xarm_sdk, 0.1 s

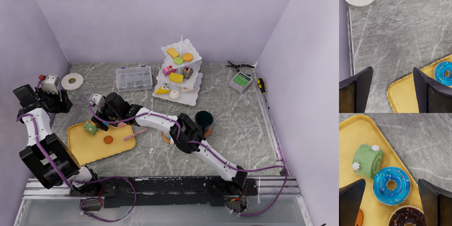R 313 315 66, 19 87 -46, 97 -22 -1, 81. L 339 458 163, 81 -9 -58, -11 -99 1, 60. Camera -183 4 944, 52 -3 -86, -1 -100 2
right.set_servo_cartesian([312.8, 314.9, 66.0, -178.7, -62.9, 75.9])
right.set_gripper_position(764)
left.set_servo_cartesian([339.4, 457.9, 163.1, 179.2, -54.5, -5.7])
left.set_gripper_position(566)

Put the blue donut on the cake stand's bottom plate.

right.set_servo_cartesian([312.9, 317.3, 45.4, -178.1, -63.8, 75.1])
right.set_gripper_position(775)
left.set_gripper_position(571)
